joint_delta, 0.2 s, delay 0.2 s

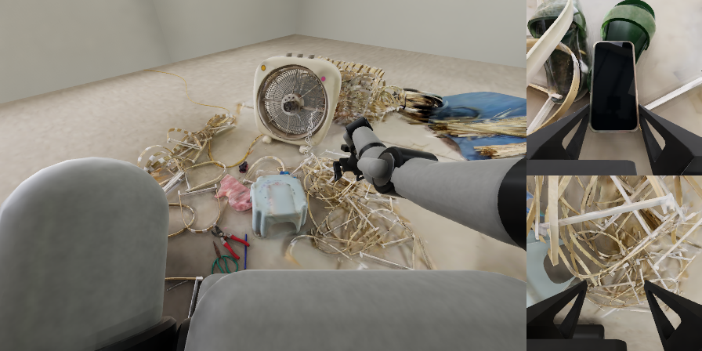R joints -42 -5 21 -39 -47 72 -43, 592 -285 186, 8 0 -100, 3 -100 0, 89. L joints -18 35 -12 -27 82 5 19, 373 607 39, 21 57 -79, 94 -35 0, 74. Torso joints 23. Base. Camera 65 60 745, 70 0 -72, 0 -100 0

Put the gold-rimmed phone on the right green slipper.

L501500502500500500500515 B500500500
